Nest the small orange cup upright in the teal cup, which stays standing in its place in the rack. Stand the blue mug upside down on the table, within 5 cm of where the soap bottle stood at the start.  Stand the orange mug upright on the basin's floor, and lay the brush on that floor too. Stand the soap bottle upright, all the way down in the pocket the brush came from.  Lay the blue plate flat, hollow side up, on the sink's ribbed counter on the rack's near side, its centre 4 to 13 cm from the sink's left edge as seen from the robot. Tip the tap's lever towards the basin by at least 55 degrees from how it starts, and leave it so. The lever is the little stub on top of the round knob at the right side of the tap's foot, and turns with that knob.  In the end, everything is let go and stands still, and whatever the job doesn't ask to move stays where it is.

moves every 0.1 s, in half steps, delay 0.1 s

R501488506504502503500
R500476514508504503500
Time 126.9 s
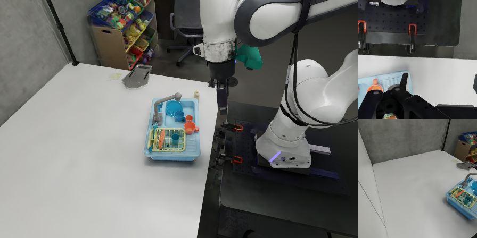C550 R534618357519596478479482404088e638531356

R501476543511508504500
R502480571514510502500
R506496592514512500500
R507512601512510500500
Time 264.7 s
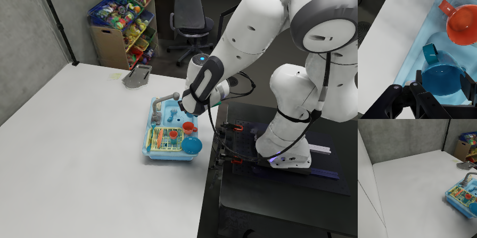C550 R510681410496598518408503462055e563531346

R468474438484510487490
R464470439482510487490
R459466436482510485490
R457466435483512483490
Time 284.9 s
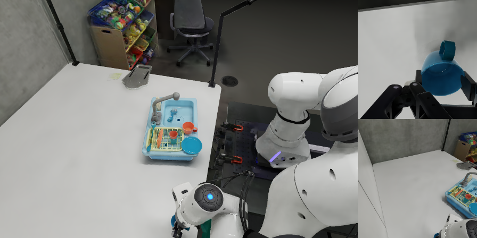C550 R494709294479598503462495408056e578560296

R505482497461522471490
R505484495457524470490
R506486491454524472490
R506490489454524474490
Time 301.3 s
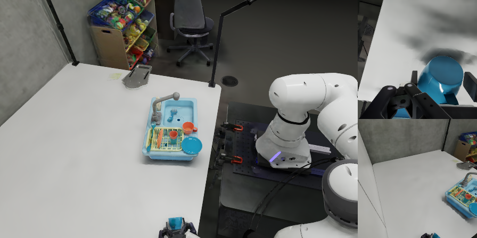C550 R492722298489569572402506479066e590603281

hold
R502502500500500498460
R502502500500500498460
R502502500500500498460
R502502500500500498460
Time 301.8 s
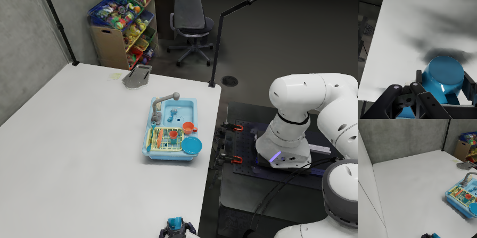C550 R491722298489569572402506479054e590603281

R502502500500500498460
R502502500500500498460
R502502500500500498460
hold
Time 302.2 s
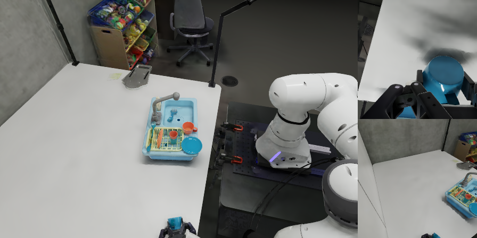C550 R492722298489569572402506479053e590603281

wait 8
R504486503
R509470506
R506440503
R502410500
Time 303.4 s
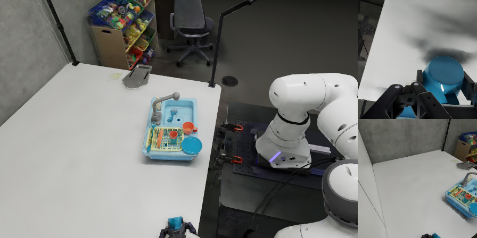C550 R492722298489569572402507479053e590602281

R506404501497500493490
R512412502494500487490
R519422509490496474490
R522426516486494463490
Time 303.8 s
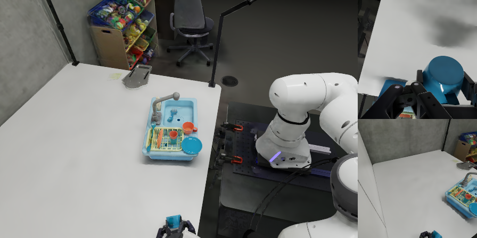C550 R491711297491569571403511478053e590596281

R522426524483492456490e461382526
R523424529480492452490
R529422533476492451490
R536426535473492448490
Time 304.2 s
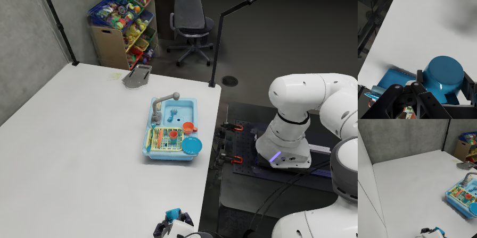C550 R491703302503574568409530471053e585585284

R543428542470490450490
R549428547470490450490
R553428558470490452490
R556428563468488452490
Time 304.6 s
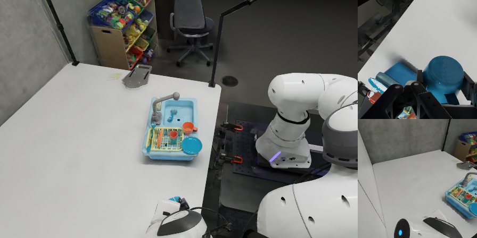C550 R492694308516578561418545464053e579574288

R558426573468488454490
R561424580465488455490
R563420590465488457490e472374603
R564420599463488457490e474376611
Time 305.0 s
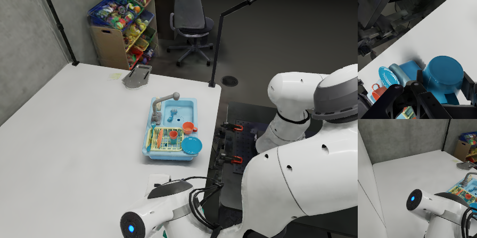C550 R497684321532580551435558450053e573559298

R564426595464490461490
R562432588465494465490
R559438580469494470490
R558444575472494475490
